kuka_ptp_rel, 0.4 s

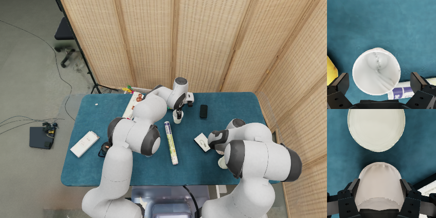R joints -2 9 -7 -153 4 162 116, 412 -328 60, 0 0 -100, -9 100 0, 54. L joints -17 38 -8 -92 6 129 12, 634 -32 119, 0 0 -100, -100 -9 0, 85. Camera -84 22 1249, 55 4 -83, 5 -100 -1

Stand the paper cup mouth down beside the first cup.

R: PTP_REL {A1 -0.25, A2 -0.06, A3 0.24, A4 -0.08, A5 -0.10, A6 0.03, A7 0.09}
R: GRIP(54.0)
L: PTP_REL {A1 0.05, A2 -0.05, A3 -0.11, A4 -0.01, A5 0.04, A6 -0.02, A7 -0.04}
L: GRIP(85.0)
